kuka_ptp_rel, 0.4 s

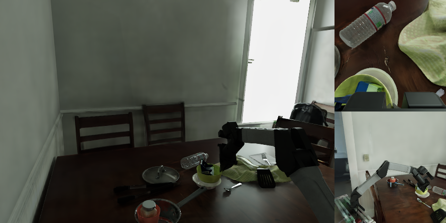R joints -36 143 128 -36 0 17, 497 -341 87, 51 -37 -78, -75 -64 -18, 2. Camera 119 568 572, 60 -77 -22, -78 -62 3

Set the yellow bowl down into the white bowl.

PTP_REL {A1 0.04, A2 3.56, A3 0.43, A4 3.09, A5 0.01, A6 0.03}
GRIP(0.0)
